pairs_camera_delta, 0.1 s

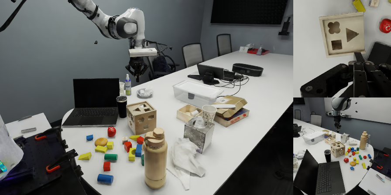R -50 -97 924, 1 91 42, -95 13 -28, 0. Camera 635, -1 -90 -44

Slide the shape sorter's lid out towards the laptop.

position x=+30 y=+45 z=+63 rotation rx=+1.4 ry=-6.9 rz=-3.8
